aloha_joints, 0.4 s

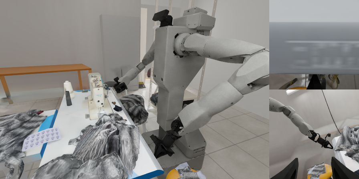R joints -10 -53 43 97 -70 7 70, 405 -113 149, -9 96 28, 92 18 -34, 49. L joints 26 84 -82 -108 87 -5 -24, 392 470 -58, 63 1 -77, 1 -100 -1, 0. Camera 684 955 537, -32 -88 -34, -94 34 0
[0.457, 1.473, -1.438, -1.877, 1.523, -0.088, -0.417, 0.00, -0.168, -0.924, 0.744, 1.699, -1.218, 0.120, 1.229, 0.54]

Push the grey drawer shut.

[0.434, 1.567, -1.452, -1.993, 1.516, -0.133, -0.430, 0.50, -0.168, -0.924, 0.744, 1.699, -1.218, 0.120, 1.229, 0.56]
